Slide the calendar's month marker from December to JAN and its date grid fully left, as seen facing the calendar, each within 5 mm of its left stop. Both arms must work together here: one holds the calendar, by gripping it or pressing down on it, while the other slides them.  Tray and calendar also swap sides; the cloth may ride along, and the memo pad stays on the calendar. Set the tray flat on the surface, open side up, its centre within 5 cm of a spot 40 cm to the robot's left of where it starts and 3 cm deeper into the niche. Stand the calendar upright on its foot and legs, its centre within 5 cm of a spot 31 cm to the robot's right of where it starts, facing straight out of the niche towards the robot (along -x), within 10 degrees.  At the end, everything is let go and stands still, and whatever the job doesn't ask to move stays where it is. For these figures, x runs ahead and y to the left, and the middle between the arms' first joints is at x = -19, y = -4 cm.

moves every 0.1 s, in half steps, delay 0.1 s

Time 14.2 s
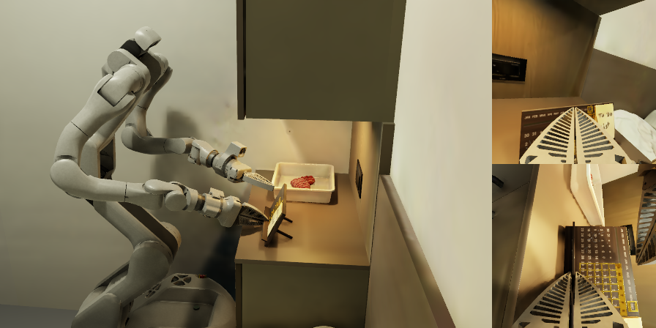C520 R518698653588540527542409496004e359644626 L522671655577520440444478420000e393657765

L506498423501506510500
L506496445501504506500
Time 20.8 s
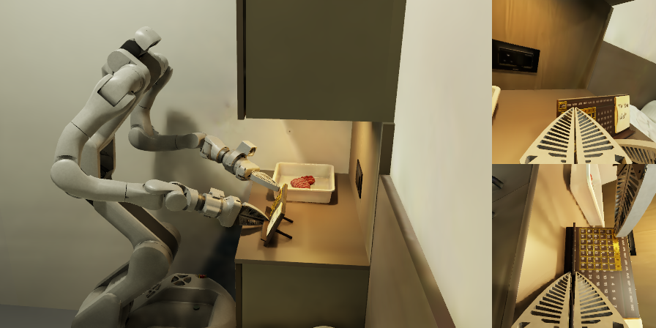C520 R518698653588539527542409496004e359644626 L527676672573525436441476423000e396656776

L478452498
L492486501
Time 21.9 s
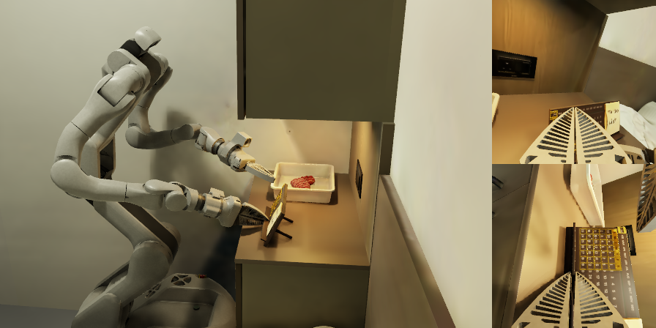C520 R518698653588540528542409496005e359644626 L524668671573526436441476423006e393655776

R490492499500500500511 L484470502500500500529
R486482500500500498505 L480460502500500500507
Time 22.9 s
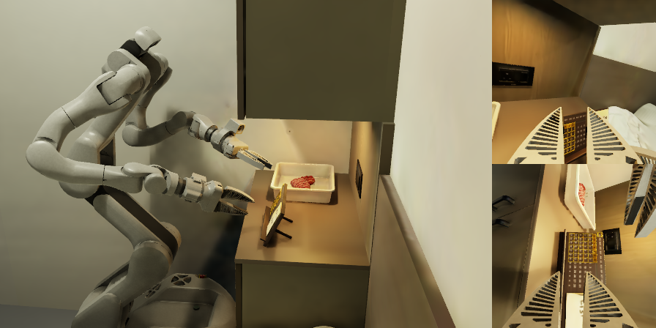C520 R502683650587541527543410497041e344630624 L518656672573526436441476423041e390655775

R502492502
R504492502
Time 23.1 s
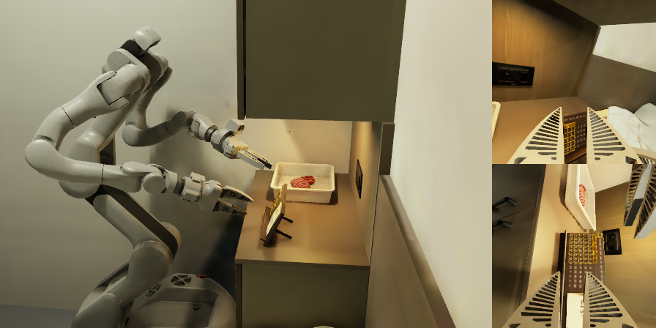C520 R502683650587541527543410497041e343629624 L518656672573526436441476423041e390655775

R504492502
R504490502
R502492502
R502494500
R502496500
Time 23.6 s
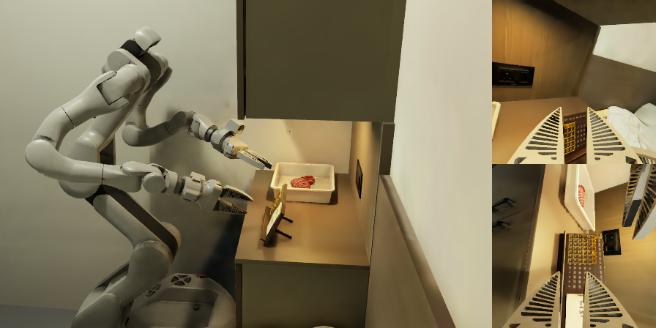C520 R502683650587541527543410497041e343629624 L518656672573526436441476423041e390655775

hold
hold
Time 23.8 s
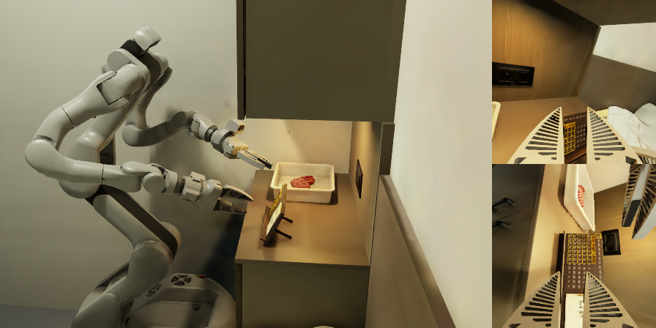C520 R502682650587540527543410497041e343629624 L518656672573526436441476423041e390655775

hold
hold
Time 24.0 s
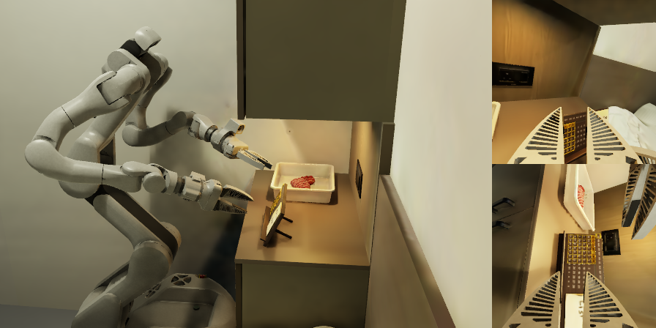C520 R502682650587540527543410497041e343629624 L518656672573526436441476423041e390655775

hold
hold
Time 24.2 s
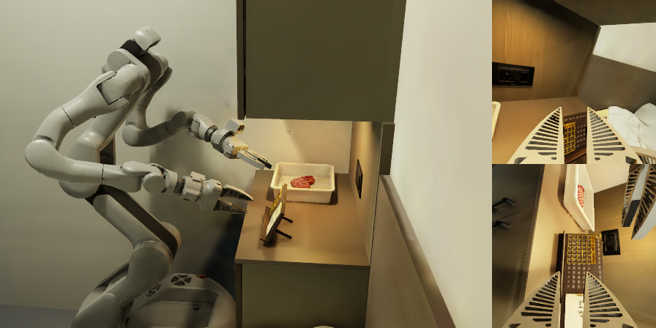C520 R502682650587540527543410497041e343629624 L518656672573526436441476423041e390655775

hold
hold
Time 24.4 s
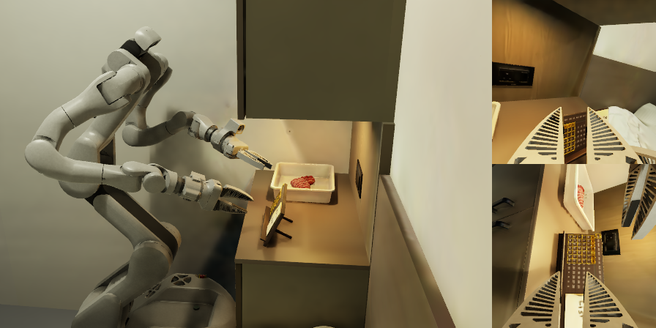C520 R502682650587540527543410497041e343629624 L518656672573526436441476423041e390655775

hold
hold
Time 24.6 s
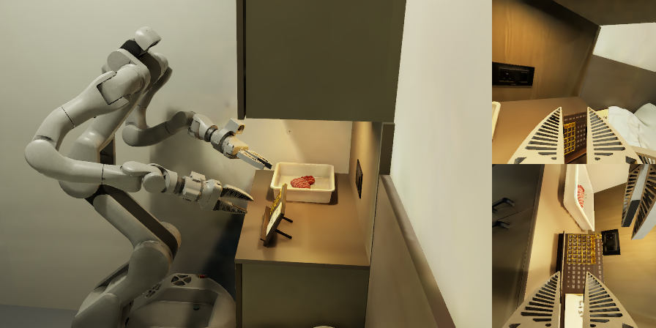C520 R502682650587540527543410497041e343629624 L518656672573526436441476423041e390655775

hold
hold
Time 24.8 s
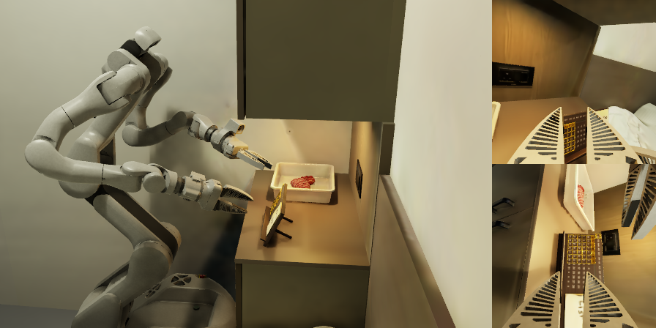C520 R502682650587540527543410497041e343629624 L518656672573526436441476423041e390655775

done
